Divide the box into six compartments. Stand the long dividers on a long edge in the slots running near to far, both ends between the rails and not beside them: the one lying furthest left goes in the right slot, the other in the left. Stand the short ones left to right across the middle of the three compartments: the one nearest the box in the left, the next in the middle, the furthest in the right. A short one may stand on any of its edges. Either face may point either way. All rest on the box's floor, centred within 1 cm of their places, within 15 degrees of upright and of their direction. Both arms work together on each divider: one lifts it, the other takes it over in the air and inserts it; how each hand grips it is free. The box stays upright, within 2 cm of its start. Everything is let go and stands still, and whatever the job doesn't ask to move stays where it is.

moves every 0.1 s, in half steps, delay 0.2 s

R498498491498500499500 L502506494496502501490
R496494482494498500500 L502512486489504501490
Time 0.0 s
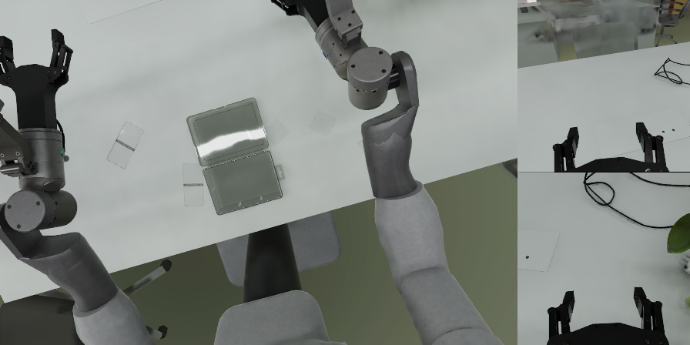C601 R513660307463556574590501544072e564625181 L412632276489526596599501511072e439628136

R490488466487496501500 L505522472480510505493
R484484452485496502500 L508528463471514507500
R483480446483496502460 L507532456469514508500
R480480443481494503460e513500491 L507528456469514508500
R479476445482494504460e514500495 L507530456469514508500
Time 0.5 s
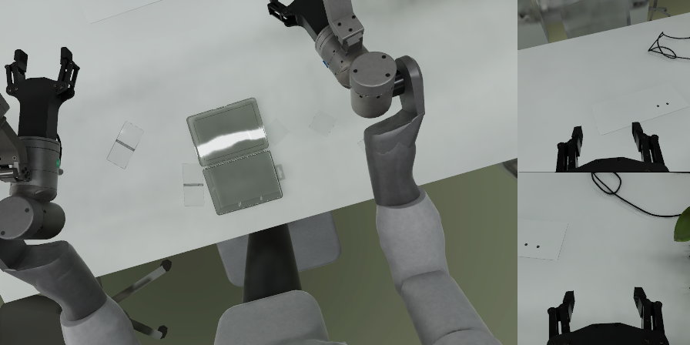C601 R512658300462563568589505545066e565625179 L413638270495542591600505503063e433627134

R491480448484496500479 L507530458468514510500
R488482445484496500490 L507530458468516510500
R485480446484496500500 L507530458469516508500
R485478446483496502500 L505530458467514508500
R494480445482494497500e608462553 L507532456467514508500
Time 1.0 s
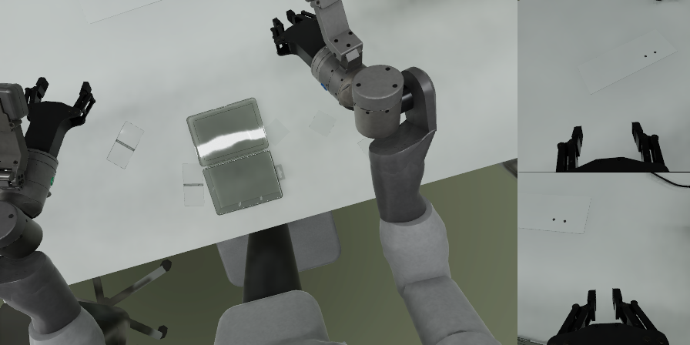C601 R507653285458572555587516547020e567625179 L415647258502566575599510487063e420622134

R492478438480494497500e592460551 L507530458469516508500
R491478433478492496500e571464546 L505534456467516508500
R491478431478492496500e550470538 L496534453465514514500e360364535
R492476438480494497500e530478529 L492542444459514516500e379356551
R491478450484496498500 L482548435454514517500e406362560
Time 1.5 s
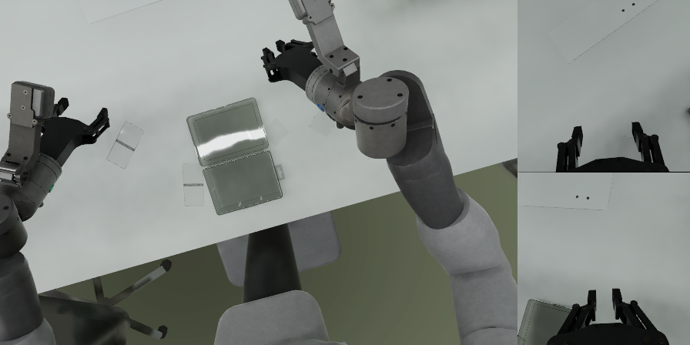C601 R503649271454579540585525547020e583619186 L419654249509583555596509472063e402610137

R489478454486496498500 L477544438456514517500e436378564
R486478451484494500500e532470535 L480534451464516517500
R486478451484494500500e548456546 L492530459470516513500
R495480455486496496500 L497534458468514510500
R490480452486496498500 L499536458468514510500e504436571
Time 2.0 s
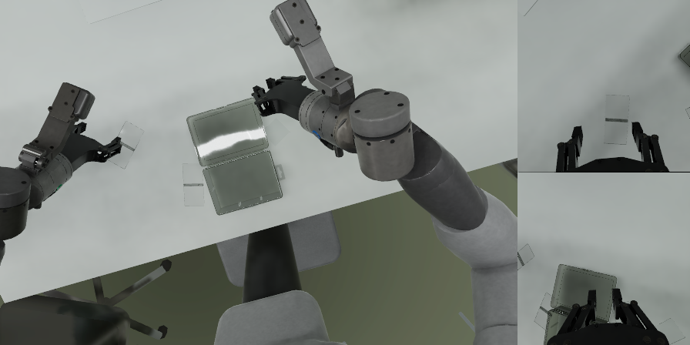C601 R499644256452585523582534546020e589614193 L420664235506597523590505457063e385584151

R495486472492498500500e529464530 L495520478481510508500
R497490481494498498500e533458533 L492522490490506506500
R495488478492496498500 L498530491491504502500
R492488475494496500500 L501534488491504502500e511486530
R498492483496498499500e519468522 L501528490493502502500e509480529
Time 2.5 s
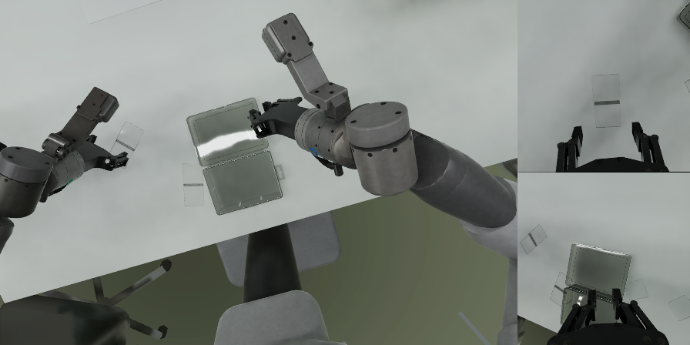C601 R497641246452587512581539544020e596606201 L420672228502600504586501448063e385574163

R501496490e524462525 L495512497
R501494498498500499500 L496510501
R497494495 L498514501
R498496493e514470516 L499518498e506482518
R498496493498498499500e519462522 L501518496e507478520
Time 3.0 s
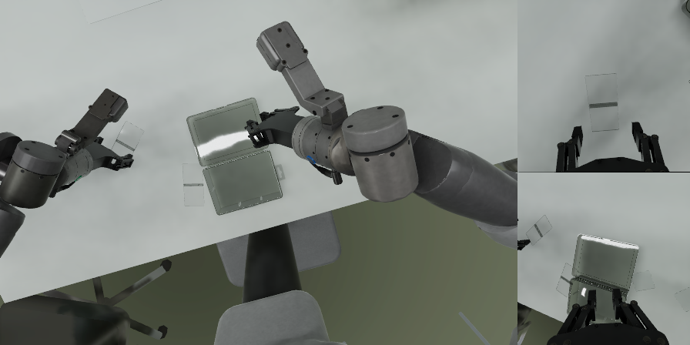C601 R496639243452587508581540543020e599600205 L420676227501600500585500447063e387572168

R501496496 L491512502
R499496498498500501500 L496512501
R497496497e508480508 L498508499
Re508482510 L501506498e504492509
Le502492507
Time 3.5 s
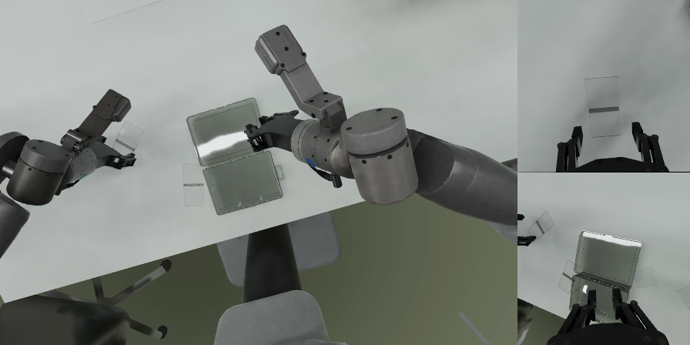C601 R496639241452588506581541543020e601595208 L420680226501600500585500447063e388570170

hold
hold
hold
hold
hold
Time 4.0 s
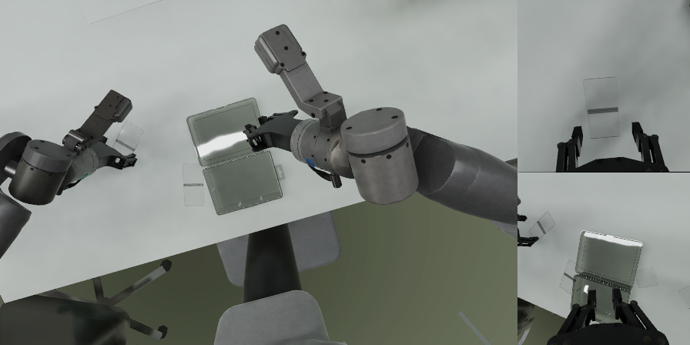C601 R496638241452587506580541543020e602593209 L420681226501600500585499447063e389569171

hold
L497516503
L496530507
L499526502
L501522498
L502522499e510496517
L503524497e511494520
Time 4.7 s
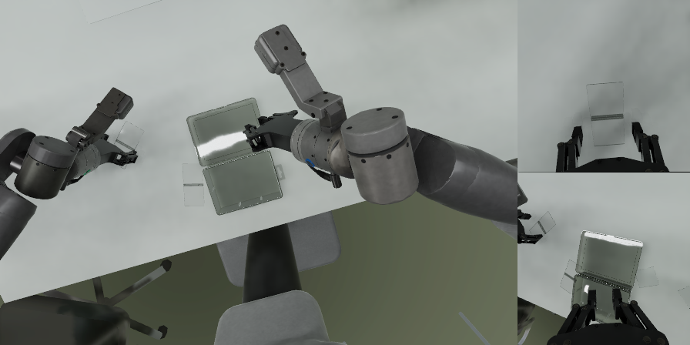C601 R496638241452587506580541543020e602593209 L419685228500600500585500447063e390570173

L498516499
L498514501
L500510500
L501512498
L502512499
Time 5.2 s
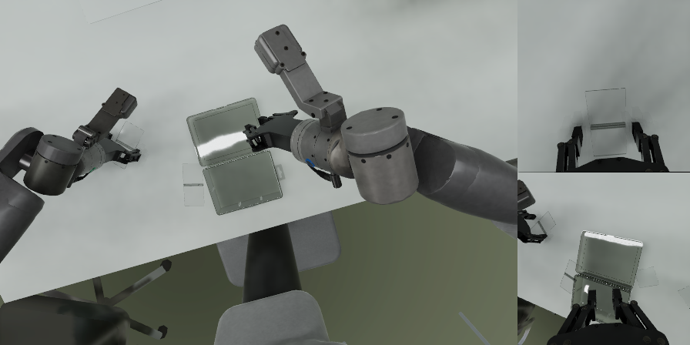C601 R496638241452587506580541543020e602593209 L419689228500600500585500448063e392571176

L503512497
L503508497e505492512
L501506498e506490510
hold
hold
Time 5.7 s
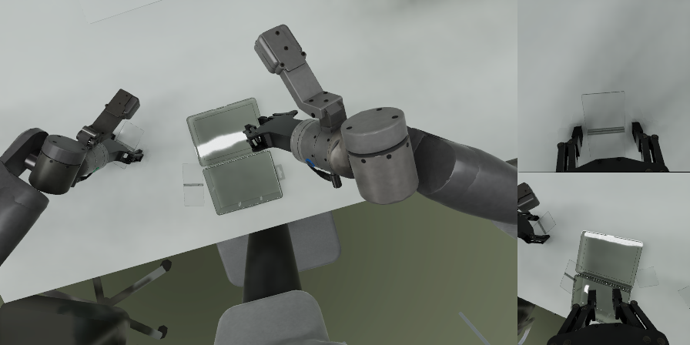C601 R496638241452587506580541543020e602593209 L420691227501600500585499448063e393571177

hold
hold
R493504494 L500500500500500500477
R487508488499502504500 L500500500500500500477
R476512481496502507500 L498500499500500500484
R472514474494502507500e498500501 L498502499500500500494
